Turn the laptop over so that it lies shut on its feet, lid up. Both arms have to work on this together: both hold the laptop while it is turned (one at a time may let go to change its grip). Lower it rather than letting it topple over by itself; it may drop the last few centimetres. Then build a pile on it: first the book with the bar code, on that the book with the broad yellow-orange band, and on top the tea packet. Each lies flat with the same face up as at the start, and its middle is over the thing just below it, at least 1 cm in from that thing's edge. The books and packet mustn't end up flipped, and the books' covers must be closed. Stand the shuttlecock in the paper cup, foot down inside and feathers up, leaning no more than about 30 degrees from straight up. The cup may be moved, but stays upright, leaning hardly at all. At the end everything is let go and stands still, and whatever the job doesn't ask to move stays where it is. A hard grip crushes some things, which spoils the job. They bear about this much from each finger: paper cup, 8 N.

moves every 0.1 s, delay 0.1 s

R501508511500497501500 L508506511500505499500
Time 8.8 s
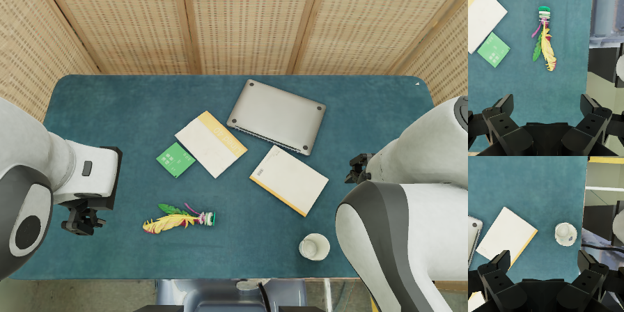C568 R559637277502600498501498400085e559550161 L435632278500600501499501400085e434551158

R502515523501494502500 L516512522499510498500
R502523533501491503500 L524518533498515498500
R502522529499492503500 L522517530498513498500
R502525532498491503500 L524519534497514497500
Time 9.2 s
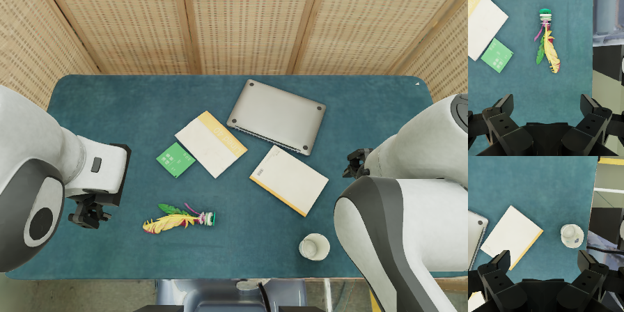C568 R559639282501600501506500400085e560548164 L438635282500600502491502400085e433549163

R500525535499490504500 L525519536497515496500
R500526540500488504500 L528520540497517495500
R499521531499491504500 L522516532498513496500
R499522532499491504500 L523518534498514496500
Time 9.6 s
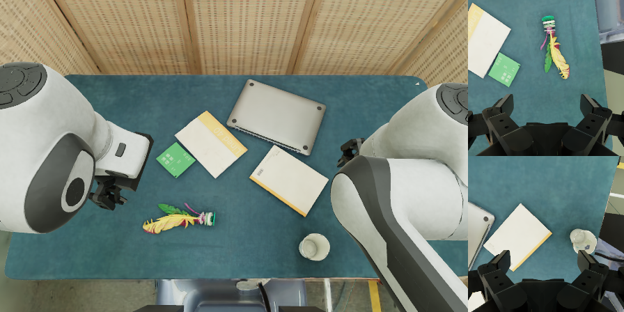C568 R561645290499600501515501401085e561545175 L444639291502600500477500403085e432545175

R498523534500490504500 L524519536498515496500
R498525538500489505500 L526520539498517495500
R499527539500488505500 L528522542498518495500
R500528540500488505500 L529524544498519495500
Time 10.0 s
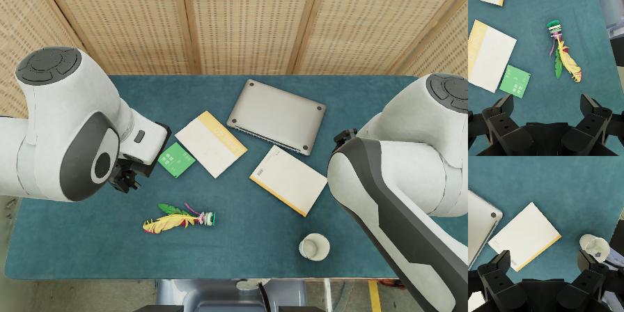C568 R561651298496600501524502403085e561543187 L451644300504600499463500407085e433543187

R500528540501488505500 L529524543498519495500
R500528540501488504500 L529524544498519494500
R500528540501487504500 L529524544498519494500
R500526537501488504500 L527522543499518495500
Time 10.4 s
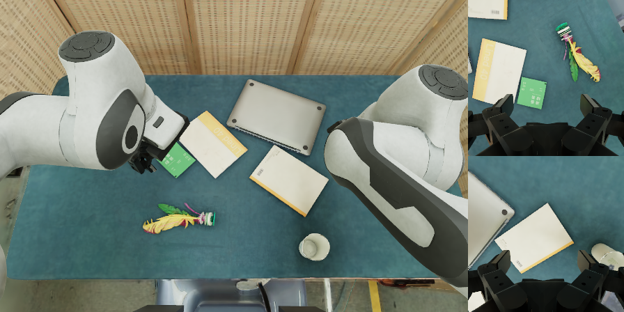C568 R561657308492600502535505406085e562543200 L458649310507600496446501416085e436543202

R500526537501488504500 L527523543499519495500
R501526537502487504500 L528523544500520495500
R501524535502488504500 L527522541500519494500
R501525535502488504500 L527523542500519494500
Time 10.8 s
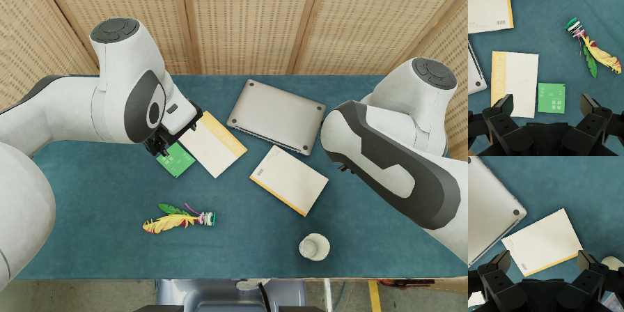C568 R562663317488599503545508411085e561544211 L465655321510599494432503427085e439545216

R501525535502487503500 L528524543500520494500
R501523532503488503500 L527522539500518495500
R501524532503488503500 L529522540500519494500
R502525531503487503500 L531523540500520494500
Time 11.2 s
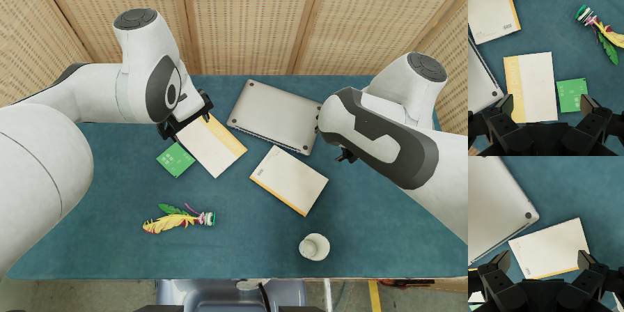C568 R561669325485599503555511417085e561547221 L472660331513599493420506441085e442550228

R503523527503489503500 L527520536500518494500
R504523527503488503500 L527521537500519494500
R504524528504488504500 L528521538499521493500
R504521524503489503500 L524518532499518494500
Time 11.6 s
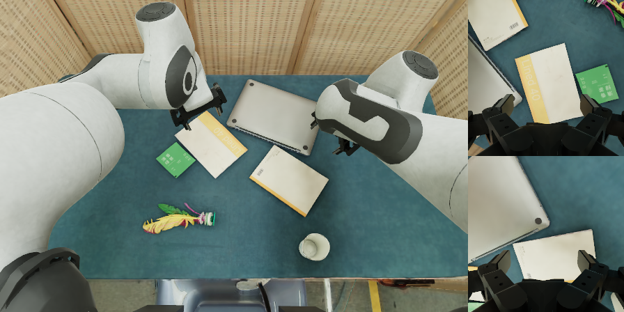C568 R562674331481598504564515425085e560550229 L479665341516598492410511457085e445556238

R503522525504488504500 L525519535499519493500
R502523525504487504500 L526521536500521492500
R501520521504489503500 L521517531500517493500
R502521521504488503500 L523520533500519492500
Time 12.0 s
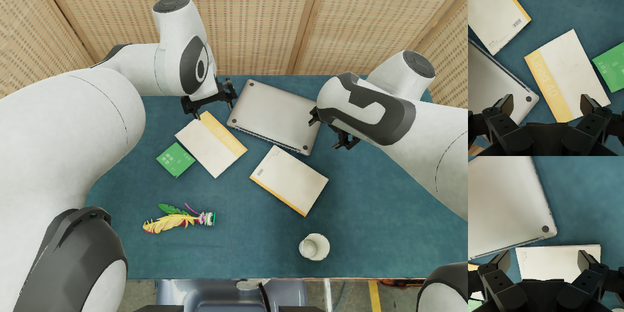C568 R562678337478597505572520434085e561553235 L485670350518598490404515475085e447563248

R501522521505487504500 L524522534500521491500
R500518518504490503500 L520518527500517492500
R501519518505489504500 L521521529500518492500
R501519518506487504500 L522524530501521491500
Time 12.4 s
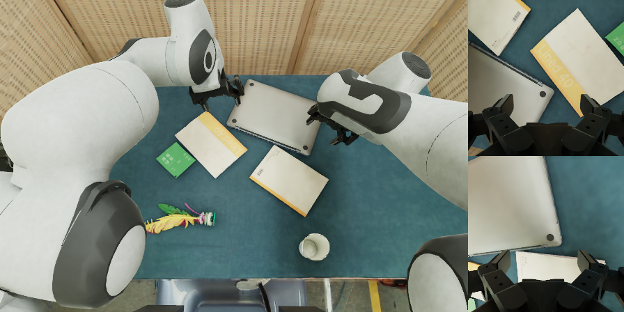C568 R562682341475597505579524443085e562556240 L491675357521597488402521493085e448572256

R501519518507485504500 L522526531502524490500
R502518516506486504500 L521528530502524490500
R501516514505489504500 L516524525501519492500
R500513512505490503500 L512522522501517493500
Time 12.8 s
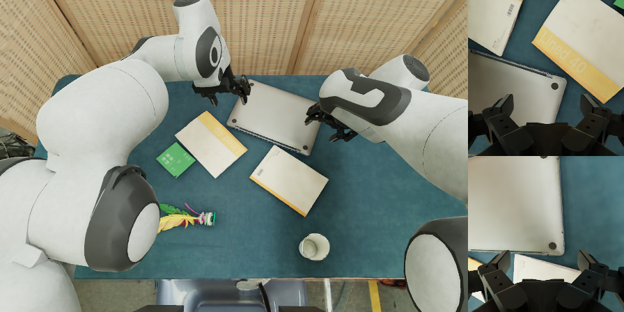C568 R563686344471595507585529455085e564559244 L496681364526595485405528514085e448582264

R500511511505491503500 L510518519502516494500
R499510509505491503500 L508515516502515494500
R500509508504492503500 L506514514502513495500
R500508507503495502500 L504511510501510497500
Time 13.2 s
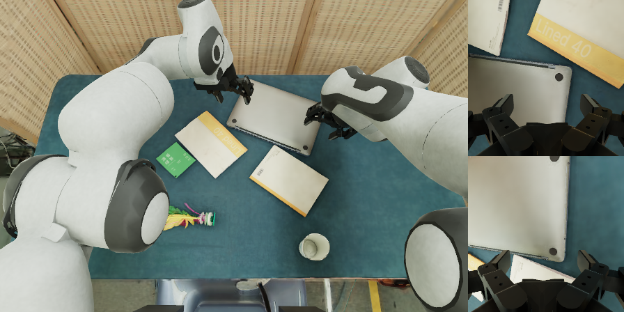C568 R563688345468594508588532464085e565561246 L499686369529594483410533528085e449591268

R500508507503495502500 L503510509501510497500
R499507506504494503500 L503509508502511496500
R499507506504493503500 L504510508502512495500
R500507506504492503500 L503511507502513495500
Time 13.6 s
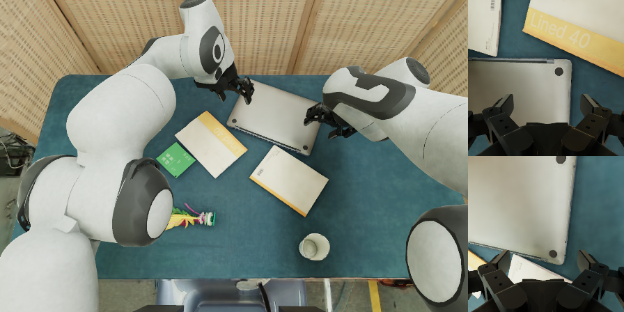C568 R563688346467594508589534470085e566561246 L501688371530594483414535537085e449596270

R500507505504494502500 L502510506501511496500
R500507505503496502500 L501508505501508497500
R499506504502498502500 L501506504500505498500e493515506
R499506504 L500504502500503499500e493512505
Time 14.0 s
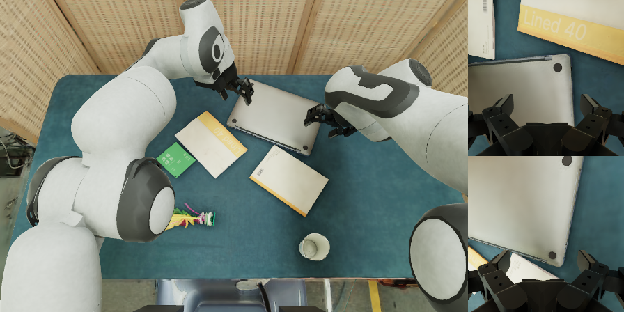C568 R563689346465593509590536476085e567562247 L501690372532593482418537545085e449600272

R499506504 L500503501
R500506504 L499503501
R500505504 L499503501
R501504503 L500503501
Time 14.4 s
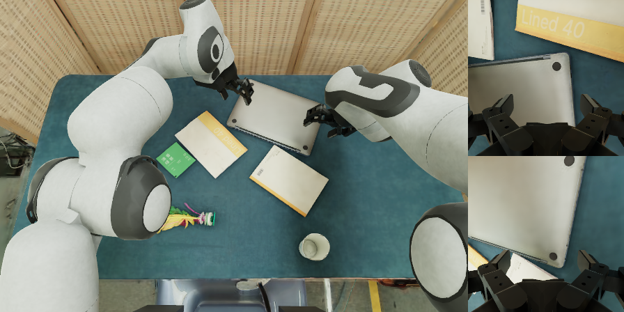C568 R562689347464593509590537477085e568562247 L501690372532593482420537547085e447601272

R500502503 L501503500
L501502500
hold
hold
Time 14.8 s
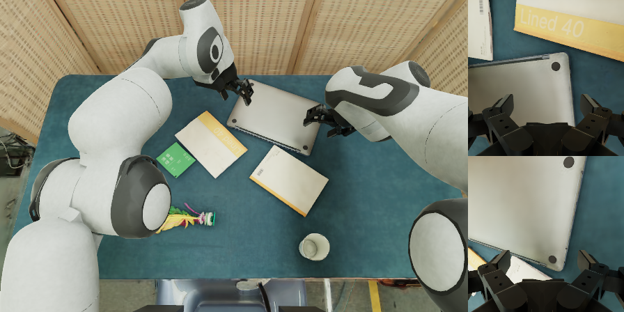C568 R563690348464593509590538477085e568563248 L501691373532593481420537547085e447603273

hold
hold
hold
hold
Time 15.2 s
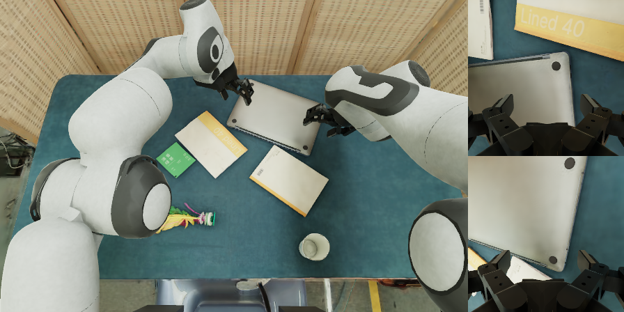C568 R562690348464593510590538477085e568563248 L501691373532593481420537546085e447603273

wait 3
R499514498 L498513499
R497526498 L496526499
R497527498 L496527499
R497532498 L496532501
R498531499 L497530503
